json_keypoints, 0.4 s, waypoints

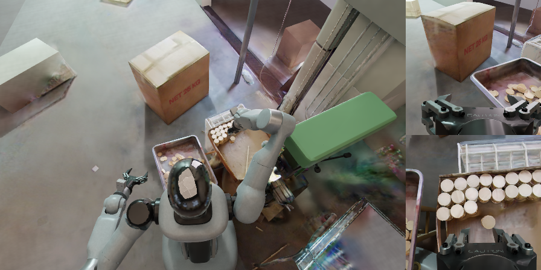R 521 -254 770, 18 7 -98, 34 -94 0, 42. L 299 331 784, 79 -20 -58, -24 -97 0, 101. Camera -144 -34 2044, 46 -2 -89, -5 -100 -1
{"right": {"points": [499.3, -261.6, 887.9, 510.1, -224.6, 770.2, 531.4, -282.7, 770.1]}, "left": {"points": [203.9, 354.9, 853.7, 284.0, 272.6, 784.0, 313.1, 390.0, 783.6]}}

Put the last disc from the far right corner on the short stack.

{"done": true}
